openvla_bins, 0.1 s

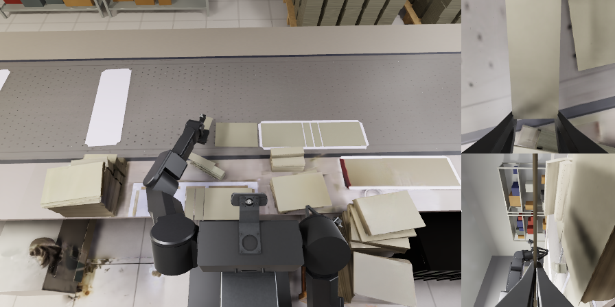R 328 231 1157, -30 -83 47, -1 50 87, 2. L -153 -63 1395, 5 34 94, 97 21 -13, 37. Camera 1249, -1 -50 -86

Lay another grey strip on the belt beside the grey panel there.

128 128 128 128 128 128 0 130 128 131 127 120 117 66
